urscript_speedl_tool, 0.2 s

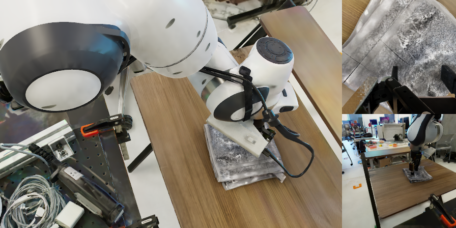R 182 832 432, 0 100 -1, -78 0 62, 65. Camera 862, 0 85 52, 100 0 0

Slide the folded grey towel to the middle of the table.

speedl(in_tool([-0.004, 0.000, 0.002, 0.00, 0.00, 0.00]), a=5)
rq_move(69)
